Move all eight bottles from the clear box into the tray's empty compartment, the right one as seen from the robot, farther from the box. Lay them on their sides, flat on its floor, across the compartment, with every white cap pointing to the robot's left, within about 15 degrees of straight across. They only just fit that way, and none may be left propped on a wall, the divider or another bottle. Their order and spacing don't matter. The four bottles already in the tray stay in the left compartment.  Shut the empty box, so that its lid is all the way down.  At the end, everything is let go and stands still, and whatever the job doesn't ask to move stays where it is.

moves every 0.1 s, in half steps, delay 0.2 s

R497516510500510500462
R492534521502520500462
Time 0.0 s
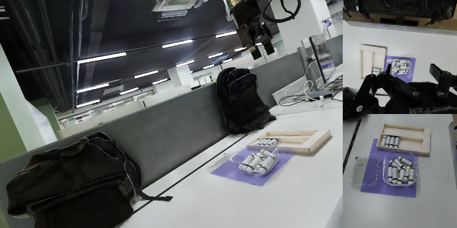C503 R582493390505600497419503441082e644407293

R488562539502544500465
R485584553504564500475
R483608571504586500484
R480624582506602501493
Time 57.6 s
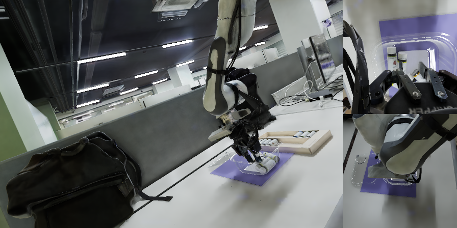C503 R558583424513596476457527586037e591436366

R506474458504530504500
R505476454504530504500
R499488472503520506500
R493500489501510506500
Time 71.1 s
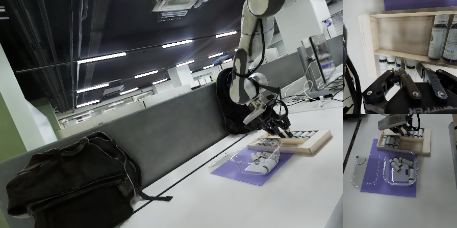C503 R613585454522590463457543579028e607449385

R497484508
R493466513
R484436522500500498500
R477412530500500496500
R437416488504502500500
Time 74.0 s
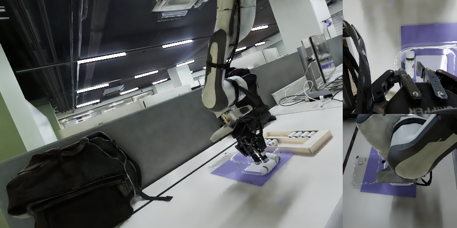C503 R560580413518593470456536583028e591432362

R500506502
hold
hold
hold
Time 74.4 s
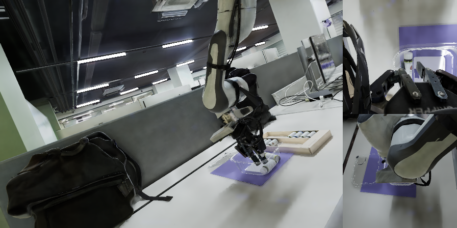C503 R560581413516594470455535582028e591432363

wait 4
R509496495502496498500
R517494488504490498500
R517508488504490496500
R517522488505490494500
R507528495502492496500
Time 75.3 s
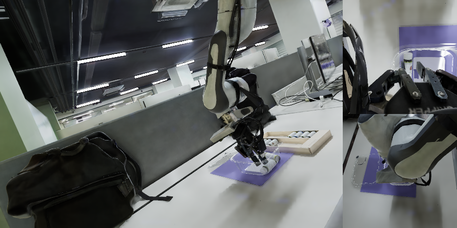C503 R560582413516594470453534582028e591433363

R498532502502494496500
R495532506
R495528510500498498500
R495520510
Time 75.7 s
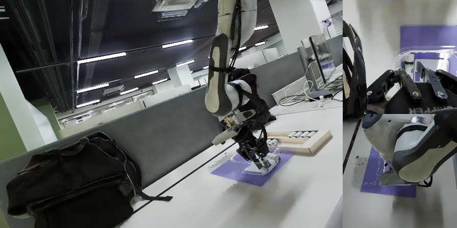C503 R560585412517594471452534581028e591433363

R497514508
R507506495
R514498483
R514498485
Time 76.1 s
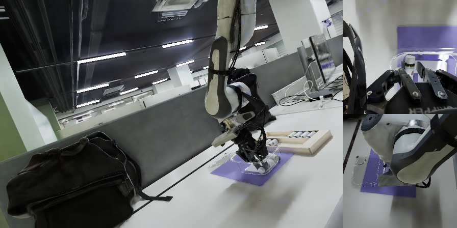C503 R559586413517594471452533581028e590435364

R513498487498500496500
R513498487498500496472
R513498487498500496472
R513498487498500496475
R513498487498500496478
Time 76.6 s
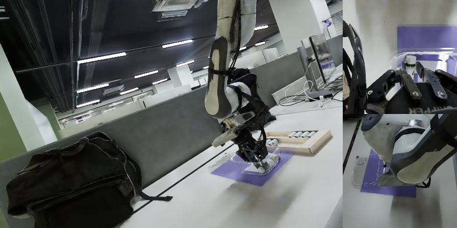C503 R559586413517594471452533581024e590435364

R513498487498500496478
R513498489498500496478
R511496489
R511498491
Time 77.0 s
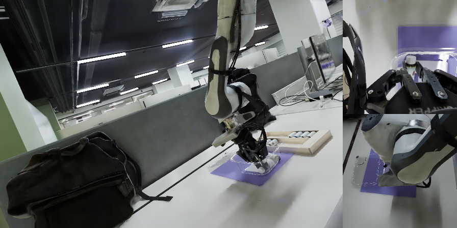C503 R560586413517594471452534581022e590435364

R511498491
R511498491
R511498491
R509498493
R506498497
R504496498
R504496500
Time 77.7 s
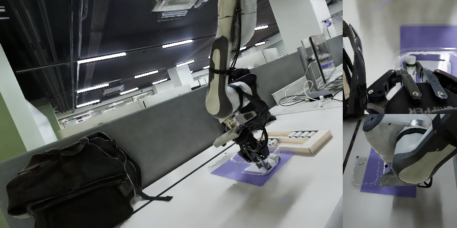C503 R561586411518594470452535581022e590434364

R504498500
R502498502
hold
R500498502
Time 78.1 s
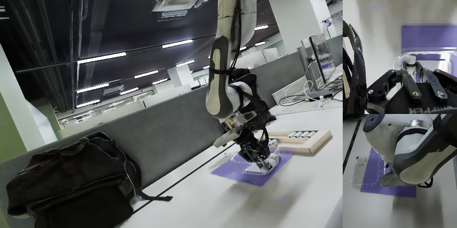C503 R561586411518594470452535580022e590434364

R500498504
R504476504
R510456503
R509428509510500503490
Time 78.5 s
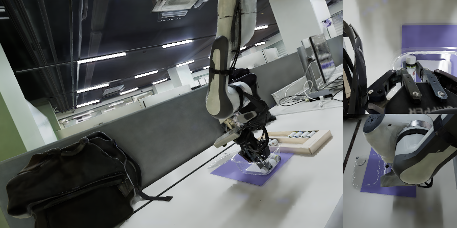C503 R561586411519594470452535580022e590434363

R507404515517498508490
R517382530525500513490
R529370547533500515490
R562412587520502504490
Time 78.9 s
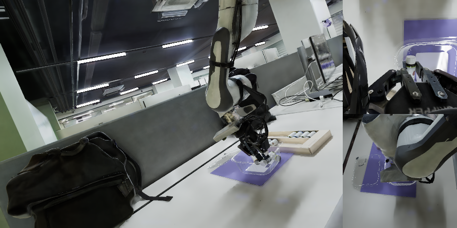C503 R564578413519594474452533581022e593429360

R588460619505502490490
R607494633494504481490
R614514642488502477490
R614528646488502477490
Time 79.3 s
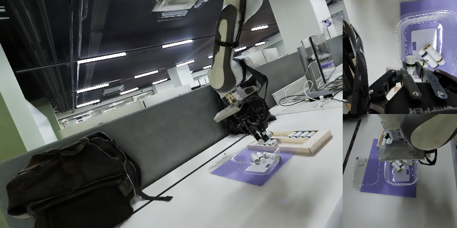C503 R574564424520596481454526585022e600422356

R610534646488500477490
R604550643490498481490
R600564641492496483490
R589572630491496487490
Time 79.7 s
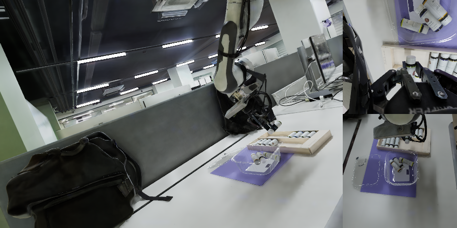C503 R595565442532592476462536586022e599430366

R581574619493496491490
R555562594492494495490
R535548574494494497490
R504528543498494502490
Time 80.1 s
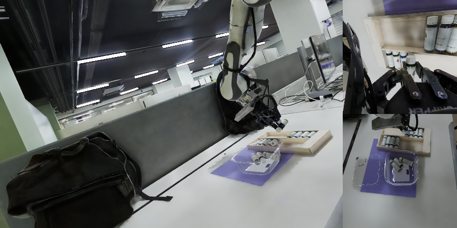C503 R611572457539588473467541585022e599443377

R482514518499496506490
R477506510499496508490
R479504508499496508490
R481504508499496508490
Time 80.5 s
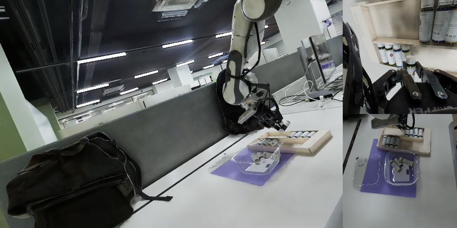C503 R615576462541587472468542585021e600450382

R483504508499496508490
R483504508499496508490
R483504508499496508490
R483504506499496508490
R485506505499498508490
R490506503499500506490
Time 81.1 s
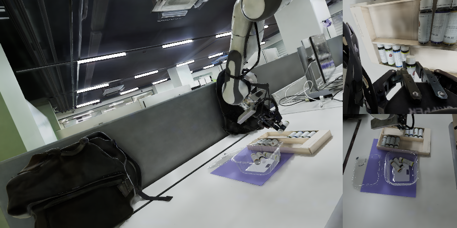C503 R614576462541587472467542585021e599450382

R496506504
R500506504
R502504504
R502504502
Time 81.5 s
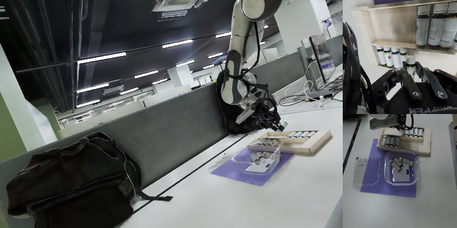C503 R612576463539588472466542584021e600450382

R502504502
hold
hold
hold
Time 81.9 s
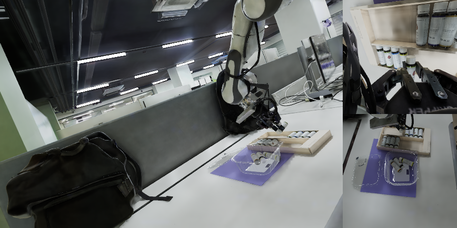C503 R612576463538588472466541584022e600450382

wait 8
R492512503
R481526506502502498490
R475534506
R474536501
R480534502497502506490
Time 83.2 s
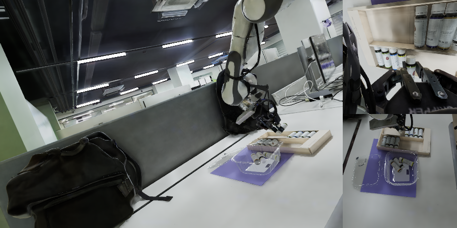C503 R611578463538588472465541584022e600452383

R488532503495502514490
R494526499487502525490
R497522494480502534490
R499518490478502534490
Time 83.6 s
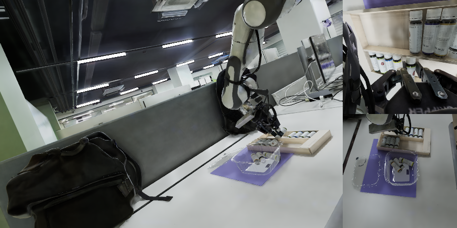C503 R609583464535589471464541584022e600455384

R501512486479502530490
R499504488484500520490
R495500487489498511490
R500492484494498501514
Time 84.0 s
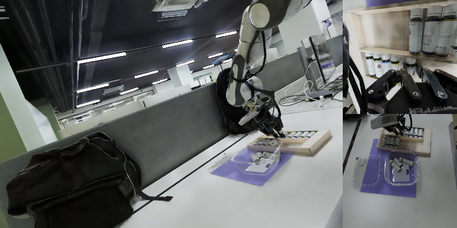C503 R610586464520591464459541581022e607457388

R504486478496498496507
R504486478497498494507
R504488478499498494500
R504488478499498494500
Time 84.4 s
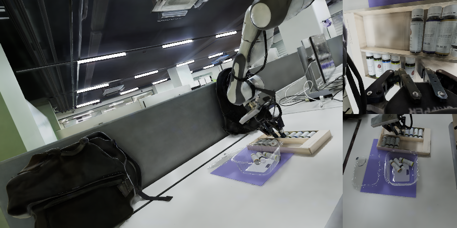C503 R610586464517591463457541581028e608457389

R506488481499498494500
R506488481
R506488481
R508488483
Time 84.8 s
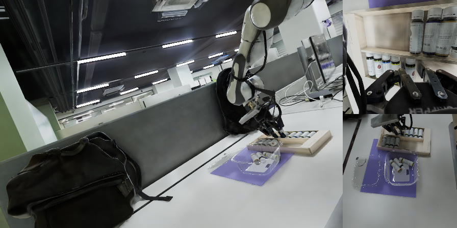C503 R610586463518591463457541580028e608457388

R507488487
R505490494
R504494498
hold
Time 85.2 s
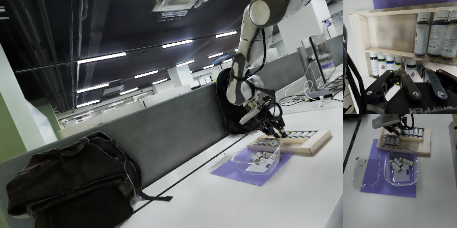C503 R610585461520590462457543579028e607456387

R502504504
R500506504
R498506504
R498504504
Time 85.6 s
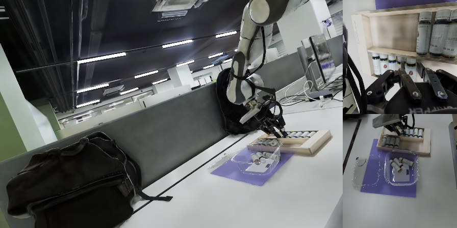C503 R611584460520590462458543580028e607454387

R498504504
R498504504
R498504502
R498504502
R498504502
R498504502
R498504502
R500504502
R500504502
R500502504
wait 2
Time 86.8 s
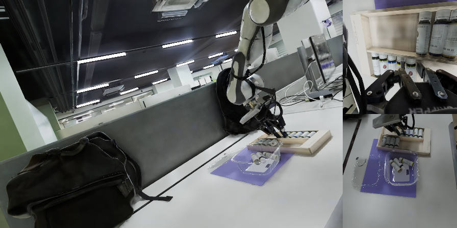C503 R611585460521590463458543580028e607455387

hold
hold
hold
hold
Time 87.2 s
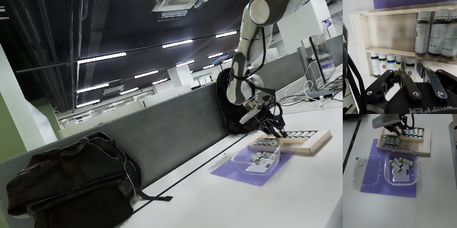C503 R610585461521591463458542580028e607455387

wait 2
R498480504
R495462510496500500500
R485430513496494502500
R475404512498486502500
R447408467503458510500
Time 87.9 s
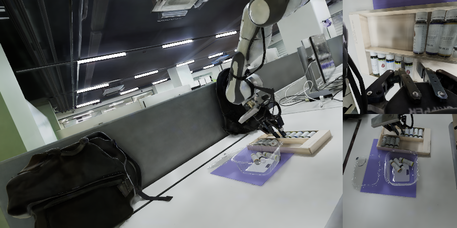C503 R610583463521591463457542580028e607454387

R449428451503458512500
R426440398506436519500
R413448369510416523500
R399446343510396523500
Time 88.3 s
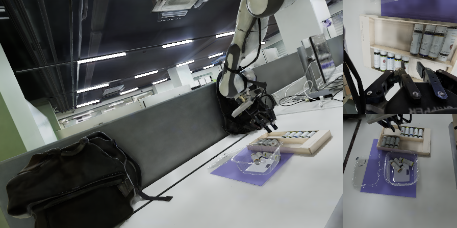C503 R601572463523592470442538572028e605446381

R393452328508386519500
R393460324509382515500
R402480333507386511500
R413496345505390507500
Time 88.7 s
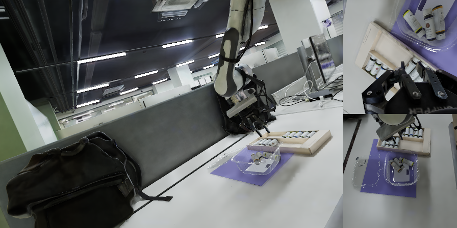C503 R585569448526596485413529540028e602432370

R455530389504422502500
R489558431502452502500
R522560464500474502500
R538554484498486502500
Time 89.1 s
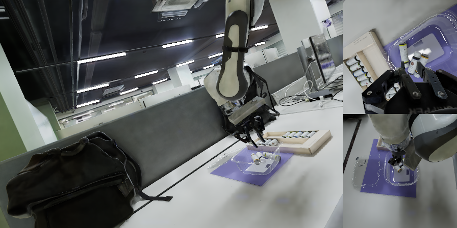C503 R570571429527596502404527496028e600424359

R543540492498490502500
R541528492498492502500
R531514493500492502500
R521506494500492502500
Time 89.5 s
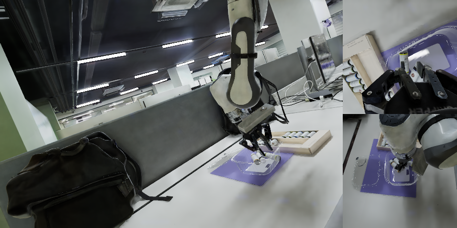C503 R573579425527596503404527491028e598426361

R513500493500494502500
R511498493500494502500
R511498493500494502500
R511498493500494502500
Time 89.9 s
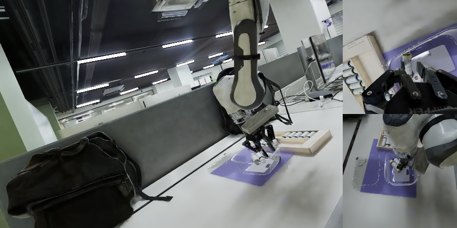C503 R575580425527596503404527490028e598427361

R511498493
R509496495
R504494496
R502492498
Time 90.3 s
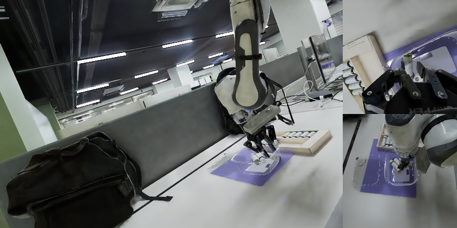C503 R576581425526597503404526489028e598427361

R500492498
R500492498
R500496498
hold
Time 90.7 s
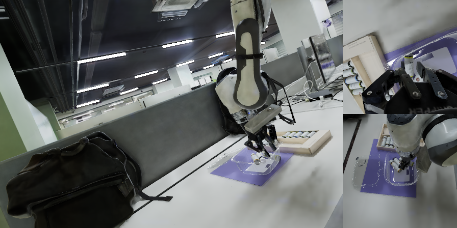C503 R576580425525597503404526488028e599426361

hold
hold
hold
hold
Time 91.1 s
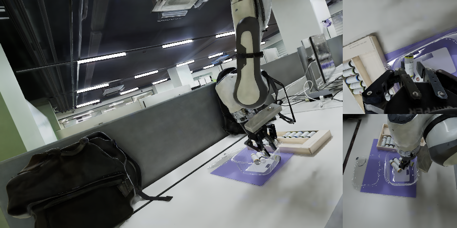C503 R576580425525597503404526488028e599426361

R504494498510496501500
R510488497522494502500
R510502501534490505500
R508518501539490508500
R498530504530494505500
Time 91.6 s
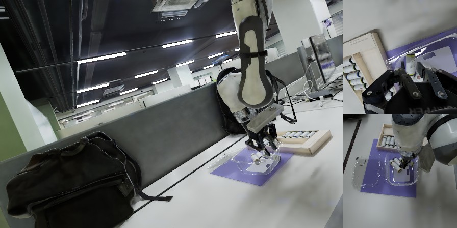C503 R577580426525596511405526485028e597425359

R493538511518498504500
R490542517508502501500
R492544523506504501500
R493534525504504500500
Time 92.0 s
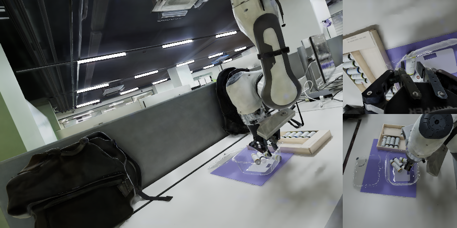C503 R577581425522594525405526484028e592426355

R494526523
R495512510502504500500
R498502500498506502500
R498502498498506502472
